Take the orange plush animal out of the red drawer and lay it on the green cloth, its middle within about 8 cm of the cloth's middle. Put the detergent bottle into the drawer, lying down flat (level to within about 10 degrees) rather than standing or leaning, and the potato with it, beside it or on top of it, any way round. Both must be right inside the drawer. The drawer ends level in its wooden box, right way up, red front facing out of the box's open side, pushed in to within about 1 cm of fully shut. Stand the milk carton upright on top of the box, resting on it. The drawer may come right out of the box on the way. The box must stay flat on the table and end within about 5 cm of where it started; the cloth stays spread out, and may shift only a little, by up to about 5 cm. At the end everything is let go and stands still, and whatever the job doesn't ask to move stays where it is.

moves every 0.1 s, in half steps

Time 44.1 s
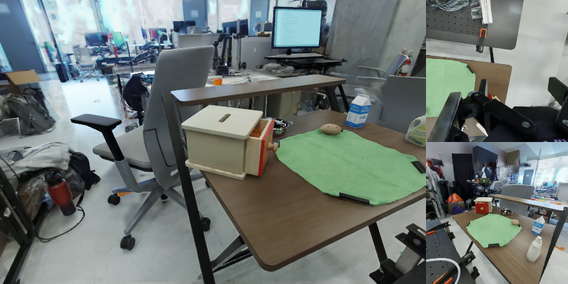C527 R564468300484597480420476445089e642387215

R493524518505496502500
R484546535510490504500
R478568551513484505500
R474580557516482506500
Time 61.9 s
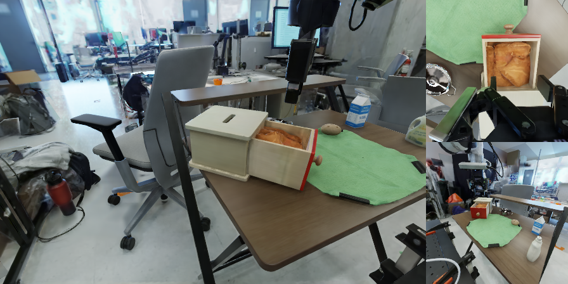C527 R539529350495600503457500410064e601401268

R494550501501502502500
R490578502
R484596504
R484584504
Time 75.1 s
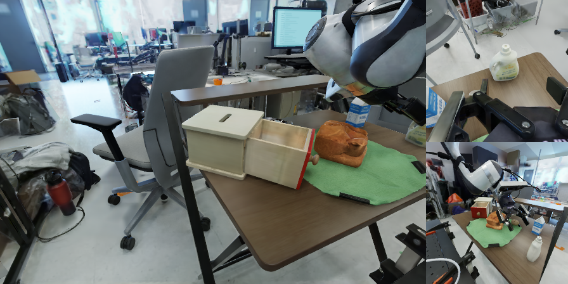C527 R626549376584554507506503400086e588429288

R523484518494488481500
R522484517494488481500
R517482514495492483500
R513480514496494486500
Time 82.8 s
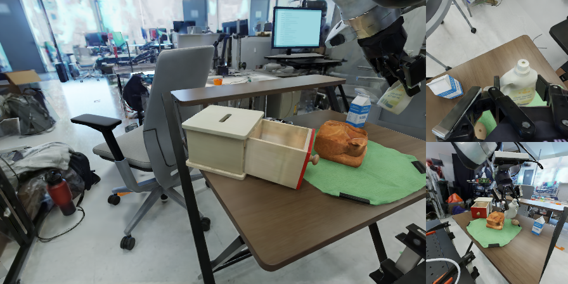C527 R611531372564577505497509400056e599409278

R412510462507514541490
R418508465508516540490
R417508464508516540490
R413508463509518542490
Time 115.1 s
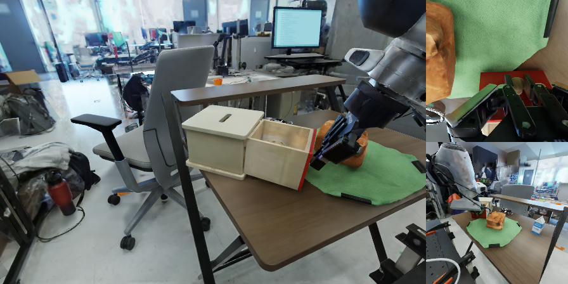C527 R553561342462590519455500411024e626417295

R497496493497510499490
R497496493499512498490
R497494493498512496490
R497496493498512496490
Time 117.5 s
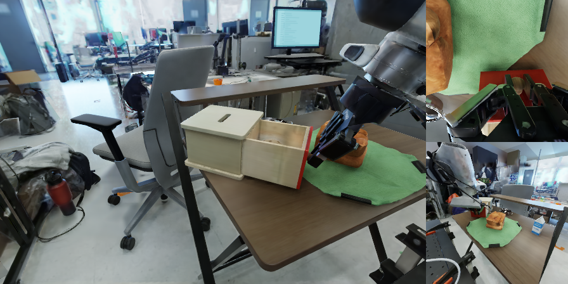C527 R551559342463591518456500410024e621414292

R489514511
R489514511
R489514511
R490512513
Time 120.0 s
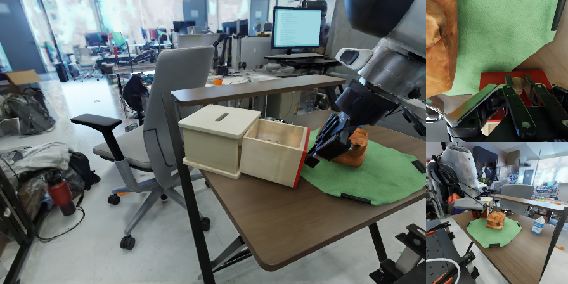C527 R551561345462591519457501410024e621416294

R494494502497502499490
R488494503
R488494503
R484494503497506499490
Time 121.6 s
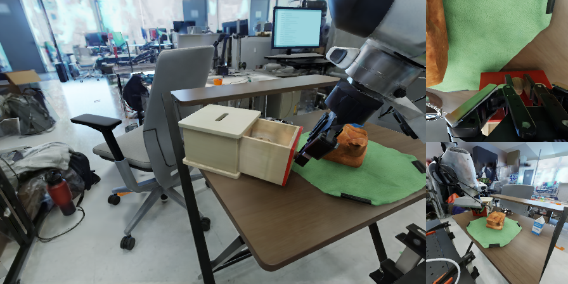C527 R546560345463591520452500412024e616416293

hold
hold
hold
hold
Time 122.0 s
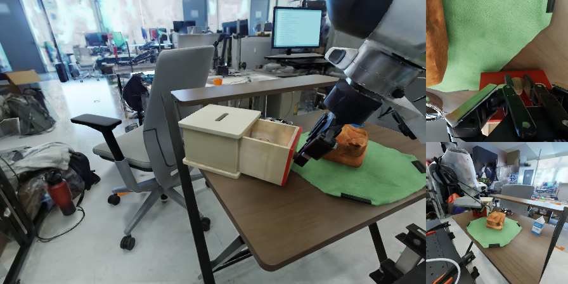C527 R546560345463591520452500412024e616416293

hold
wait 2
R502500499498500501523
R502500499498500501522
R502500499498500501522
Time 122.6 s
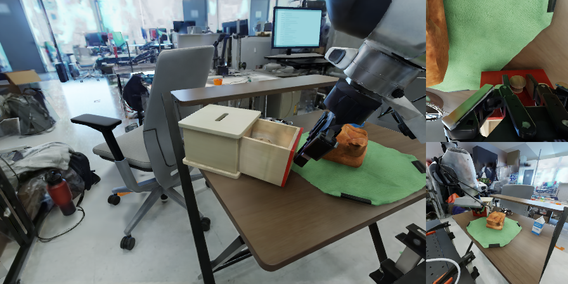C527 R546560345463591520452500412036e616416293

R501500497498500501514
R500502496498500501505
R500502496
R500502496
R500502496
R500502496
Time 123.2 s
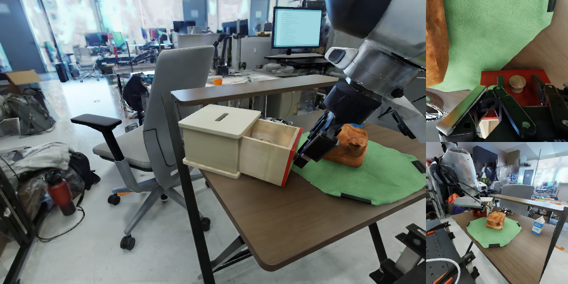C527 R546560345463591520452500412046e616417293

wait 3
R493500503
R481500506
R469498513
R457496523
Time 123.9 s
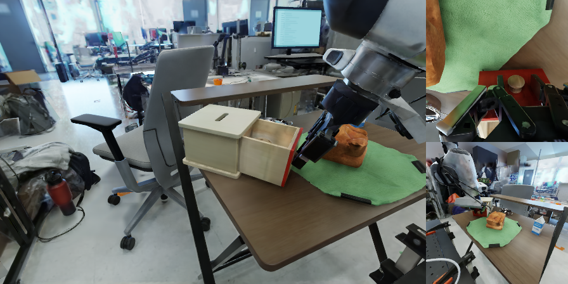C527 R544561345463591519452498412046e614417293

R447494529502498499500
R442490533504496500500
R439486535
R438486537505498502500
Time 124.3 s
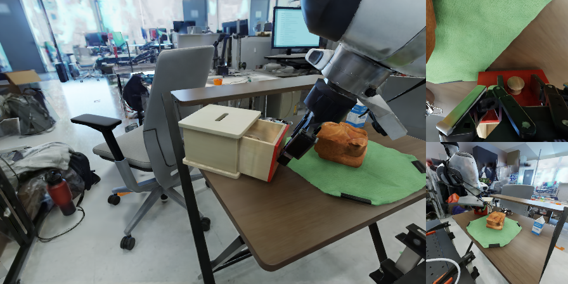C527 R537560349462591519453499412046e608418291

R438488537504498505500
R438492539505498507500
R454498530504500505500
R459504531504500505500
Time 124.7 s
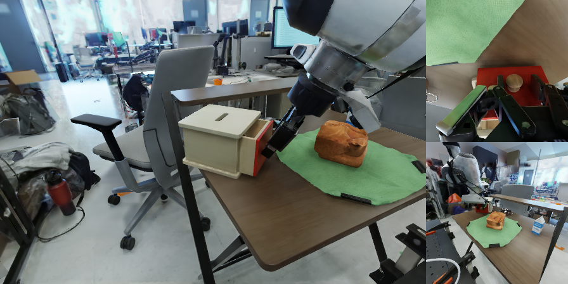C527 R530558353459589520454498411046e604419291

R462508527504500505500
R459506526506500504500
R462504523506498504500
R464504522506498504500
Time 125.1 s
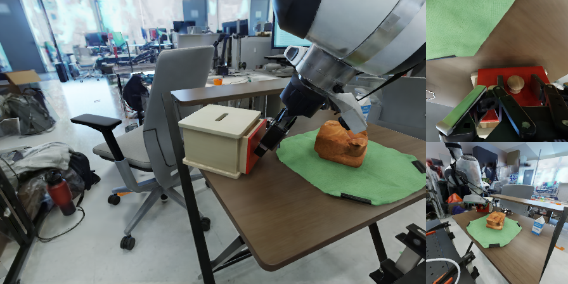C527 R526559355458588520453498412046e603421292

R466502521506498504500
R467502520508498503500
R470502521508498503500
R472502521507498501500
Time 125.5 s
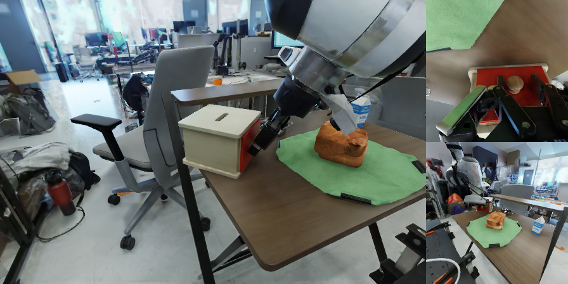C527 R523559356456587520453497412046e603423293

R477502518507498501500
R483502516506500499500
R486502513506498499500
R488500512506498499500
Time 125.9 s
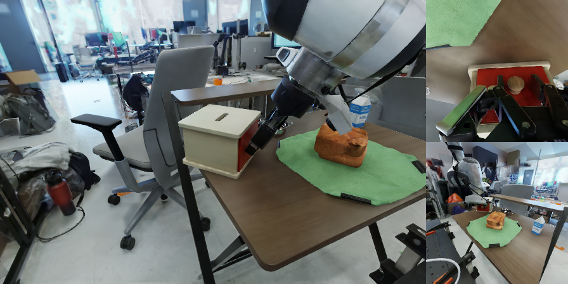C527 R522559357455587521453497412046e603424294

R488500512506498499500
R488500512506498499500
R491500508
R492502506
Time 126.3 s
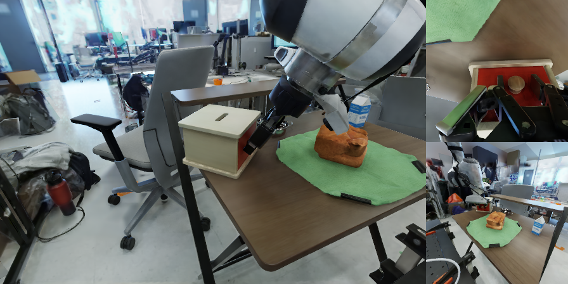C527 R521559358455587522454499411046e602424294

R494502502
hold
hold
hold
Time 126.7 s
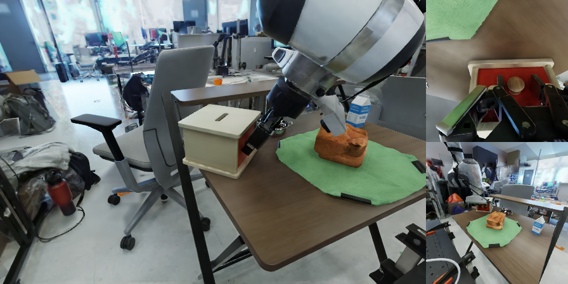C527 R520559358455586523454500411046e602425294

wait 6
R524482490
R543466479
R562424471
R577388467498500496500
R600376490494506492519
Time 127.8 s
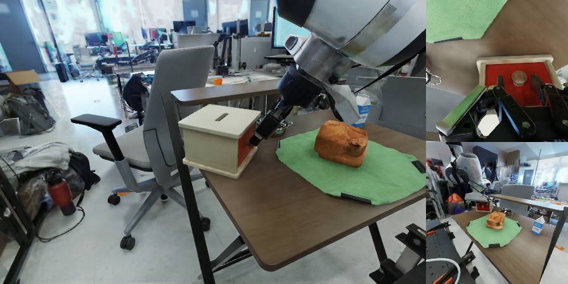C527 R526552359455586525452500412047e606419292

R614378508487514490519
R619406519484518487525
R613434521484520487515
R604458519484520487506
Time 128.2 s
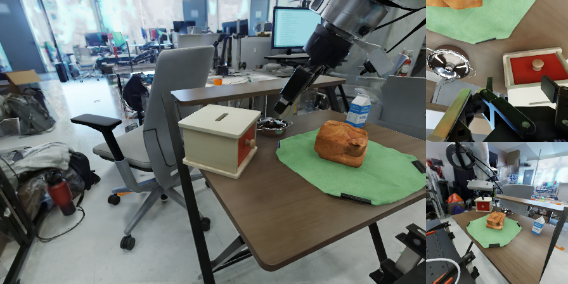C527 R541538367462589525444499417073e608407281

R575482503487514490500
R570494505485514491500
R572498511485516491500
R581498522483518492500
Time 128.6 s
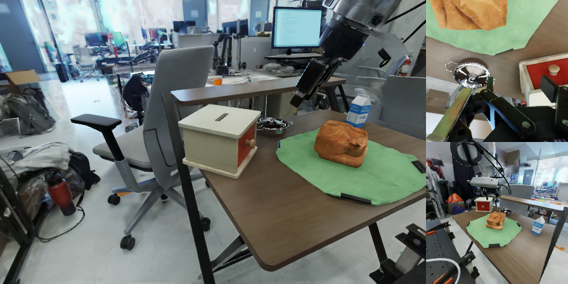C527 R552537371468592523437498423072e608405278

R564494516487514495500
R562492523487514495500
R562492528487514495500
R571492535484518494500
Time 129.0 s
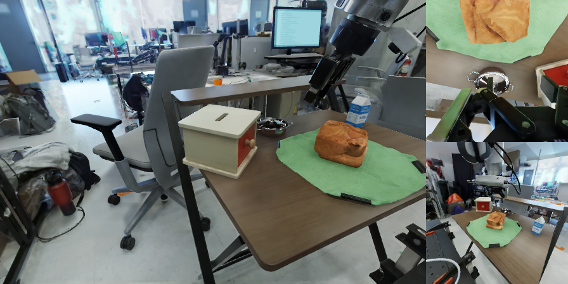C527 R562537377473594522430497428072e609405279

R555494527487514495500
R558498529487514495500
R560502533486516493500
R569506540483518492500
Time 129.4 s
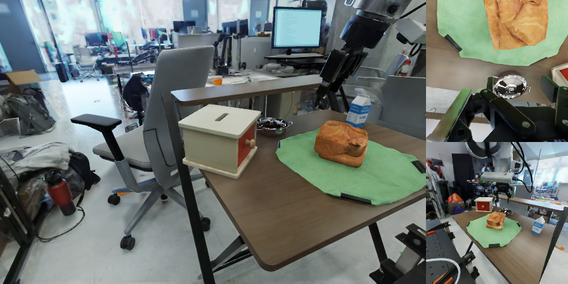C527 R572535382478596519424496435072e610405280

R554508534486514493500
R558510538486514493500
R559510540486516493500
R570510546483518492500
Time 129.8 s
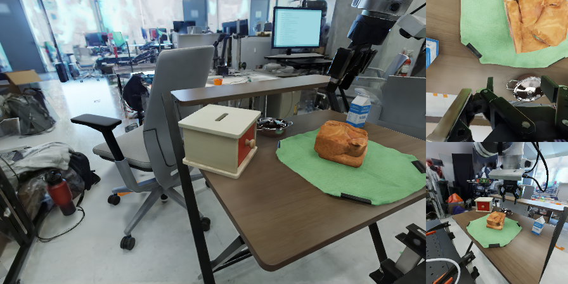C527 R582535389483597517419496441072e610407282

R555510537487514495500
R559510540487514495500
R562510543486516493500
R572510547483520492500
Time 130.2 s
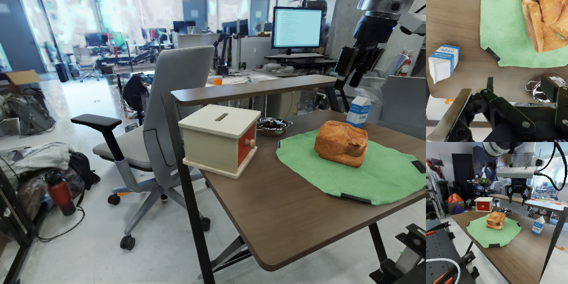C527 R591535395488598514414497448072e610410286

R560510539486516493500
R564514542487516495500
R566518543484516494500
R575520548484518494500
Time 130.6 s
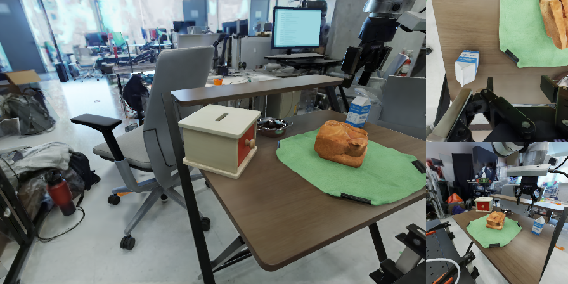C527 R601536401493599510410498456072e611415290

R561518541487514495500
R556520539487514495500
R547522534487512495500
R544522531488512497500
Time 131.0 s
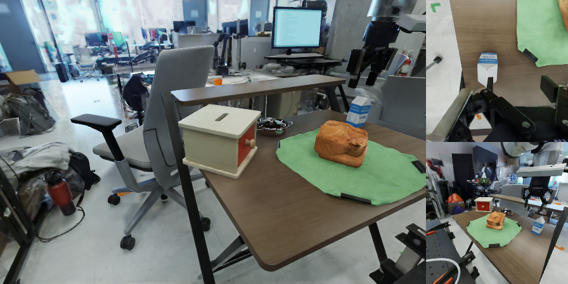C527 R609538407497600506407499463072e612420295

R540520528488510497500
R536518524490510498500
R526514515491506499500
R520512511491506499500
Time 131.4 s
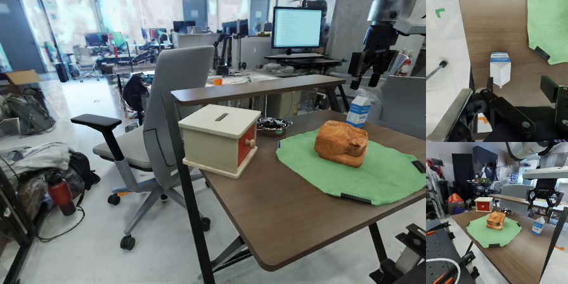C527 R614540410499600504406500467072e613425298

R518510507491504499500
R521508508491504499500
R521510508493504499500
R523510508493506499500
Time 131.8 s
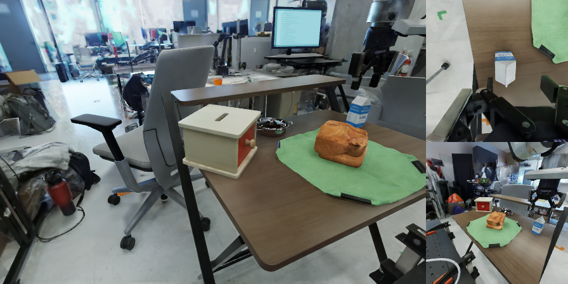C527 R616540412500600503405501468072e613427300

R522510506493506499500
R516510502492504501500
R513508499492502501500
R510506498494502501500
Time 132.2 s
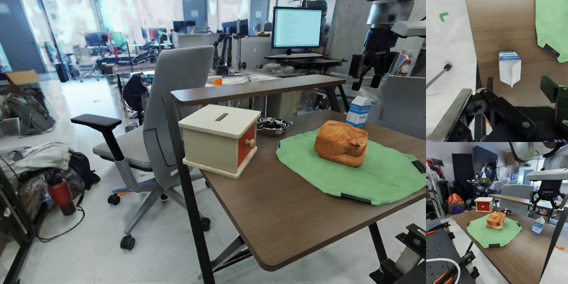C527 R617541413501600503405501470072e614429301

R507504497494502502500
R507502495494502502500
R507502495494500502500
R505502496
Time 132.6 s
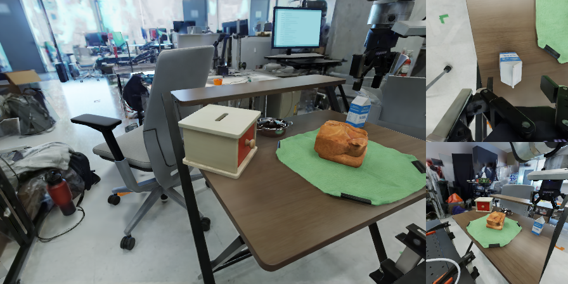C527 R618541413501600501405501470072e614429301

R504502498
hold
R496502500
R494502501
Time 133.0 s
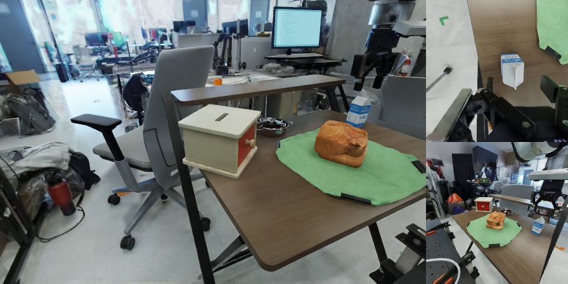C527 R619541413500600500404500470072e615430302

R496500500
hold
hold
hold
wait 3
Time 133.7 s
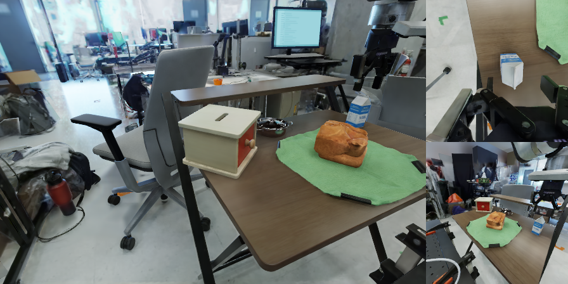C527 R618542413500600500405500470072e615430302

hold
R496522502
R497542503
R497546503
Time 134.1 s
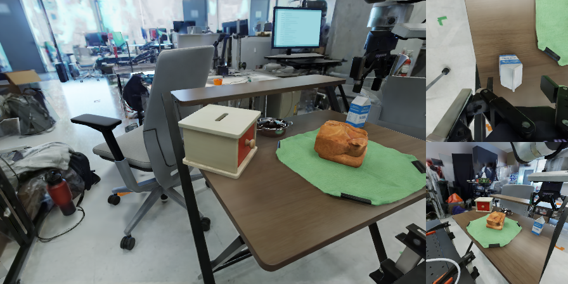C527 R618544412500600499405499470072e615431302

R499552509500502500500
R499550513
R500546515
R500540515
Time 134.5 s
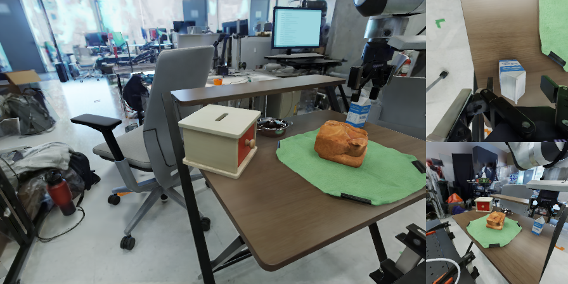C527 R618550411500600497405499470072e615435304

R500528515
R499522513
R499520513
R499522513
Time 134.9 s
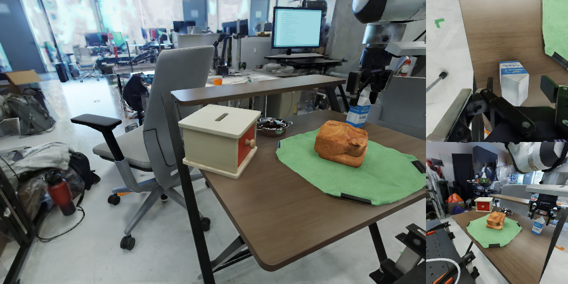C527 R618553412500600497405499470072e615437305

R499524513
R499526513
R499522513
R499516513
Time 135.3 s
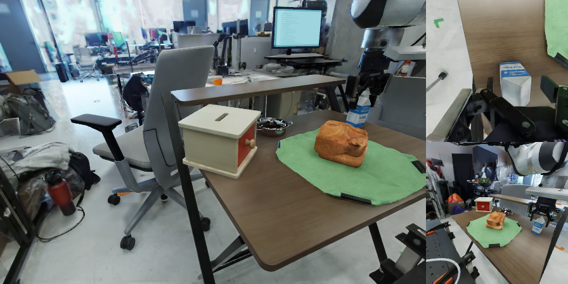C527 R618556412500600497405499470072e615438305

R498510512
R500506511
R500506511
R499506509
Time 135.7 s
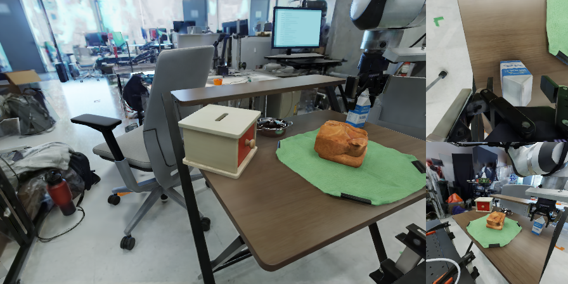C527 R618557413500600499405499470072e615439306

R501504506
R501504502
R501500502
hold
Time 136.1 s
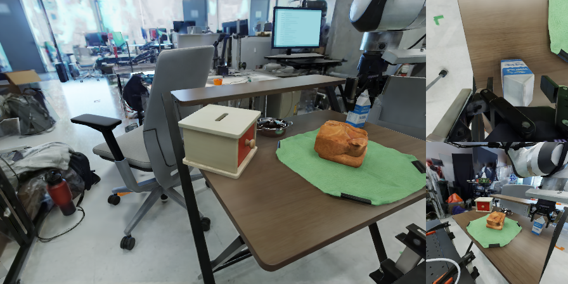C527 R618557413500600500405499470072e615440306

hold
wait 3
R501500497500500500460
R501500497500500500460
R499500498500500500460
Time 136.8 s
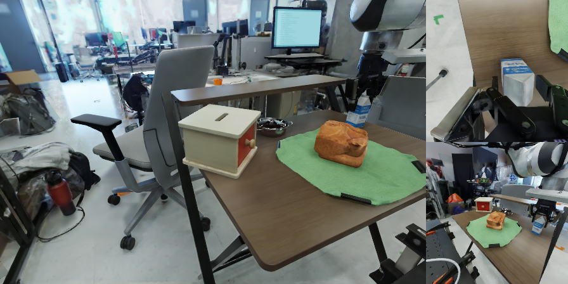C527 R618557414500600500405499470055e615440306

R499500498500500500460
R499500498500500500460
R499500498500500500460
R501500497500500500464
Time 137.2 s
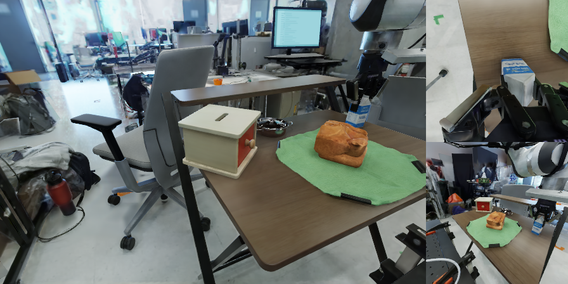C527 R618557414500600500405499470037e615439306

R501500497500500500464
R501500497500500500464
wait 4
R498474496
R496446495
R479406487
R463370474
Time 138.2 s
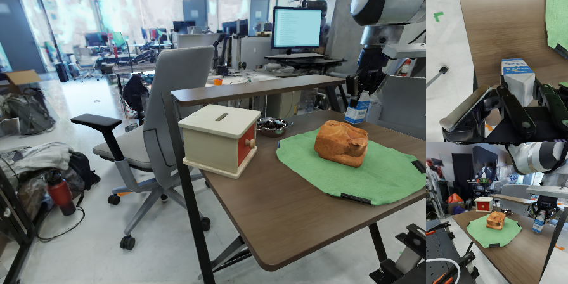C527 R617552415499600502405499470037e615437304

R444352456
R432346442494502496490
R418360431494502496490
R411378423493502494490
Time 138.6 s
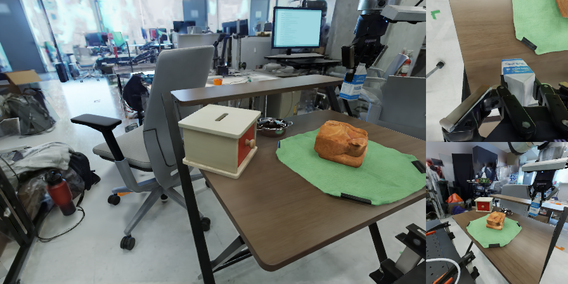C527 R605531412497600502405498469037e611425298

R413412420493504494490
R421440423495504493490
R427460427495504493490
R458476442495504493490
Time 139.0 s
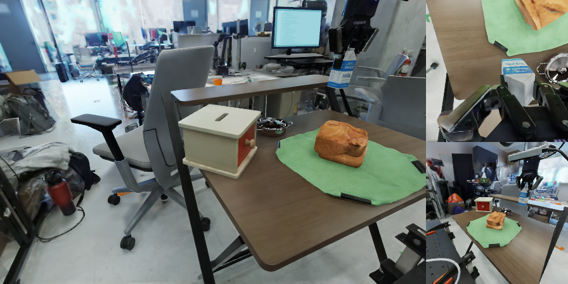C527 R590522404497600501405497469037e607417291

R458482446497504493490
R452486449498504494490
R438488446498504494490
R451486456499502494490
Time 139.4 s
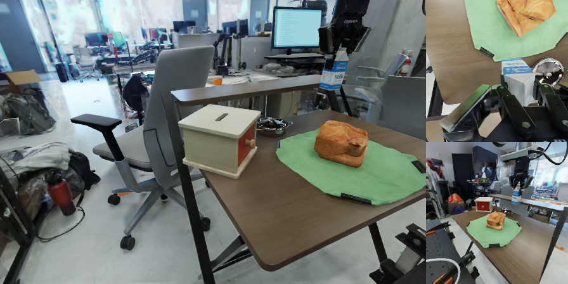C527 R581522398497600499405497470037e605415287

R444486456499502494490
R442486455
R431488451
R448488459
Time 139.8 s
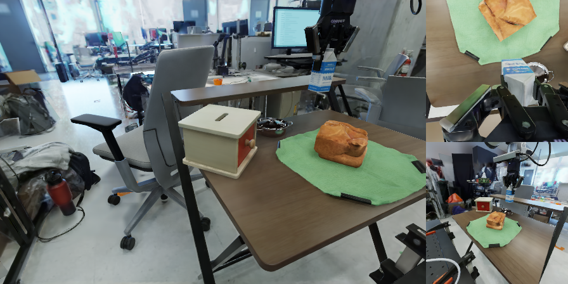C527 R571522392498600499405498469037e601414285

R445488458
R441488458
R432488453
R449488461
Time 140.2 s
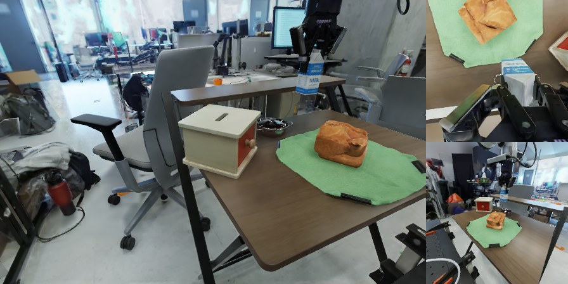C527 R560522387498600498405498469037e599413282

R444488461
R441486460
R433486455
R449486463
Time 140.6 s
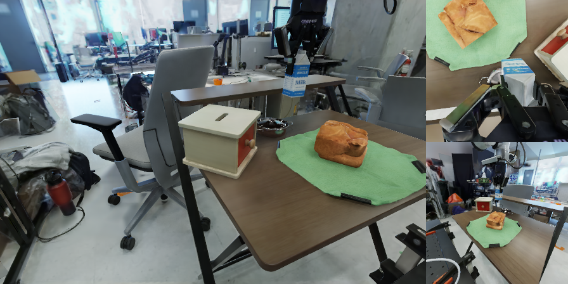C527 R550522382498600498405497469037e596413280

R445488463
R442488462
R432488457
R446488466
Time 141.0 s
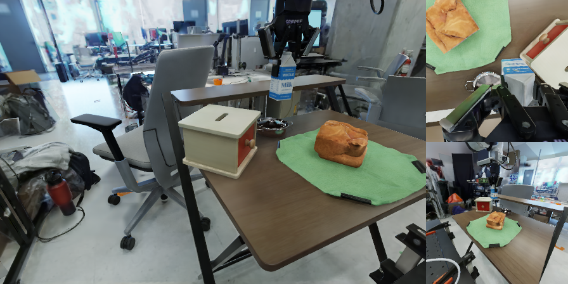C527 R540522376498600498405497469037e593413278

R443486468505502496490
R438486468505502496490
R429486465503504497490
R443486474503504497490
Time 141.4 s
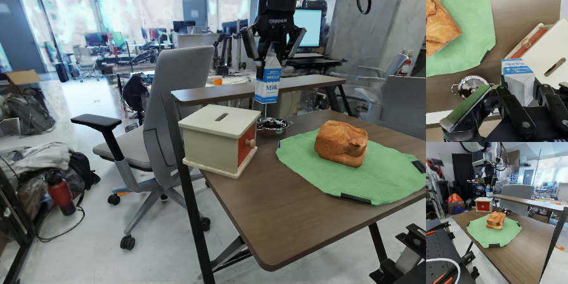C527 R530522370497600498405497469037e590413276

R439488474502502495490
R435490475504502494490
R431492475504502494490
R442496481501504493490
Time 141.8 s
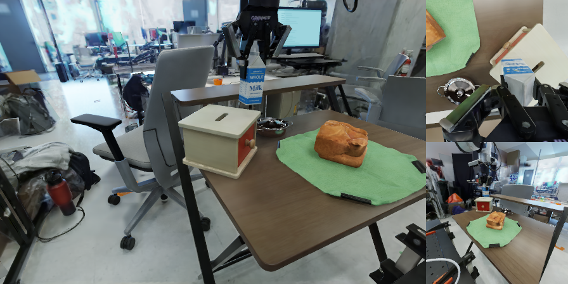C527 R520520365496600499405496469037e588413274

R451510488501504493490
R465520493501504493490
R472526497501502493490
R476524499501502493490
